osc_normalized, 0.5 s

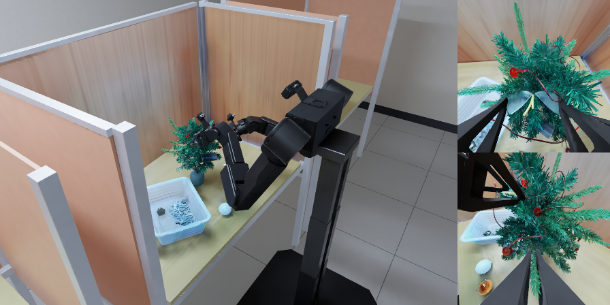R 490 -84 281, 60 70 -39, 76 -64 1, 8. L 525 36 332, 80 -10 -59, -8 -100 5, 81. Camera -400 1078 1197, 49 -67 -56, -81 -59 0

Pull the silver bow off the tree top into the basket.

[0.000, -0.001, 0.001, 0.004, 0.001, -0.007, 1.00, -0.245, 0.015, 0.176, 0.003, 0.009, -0.009, -0.48]
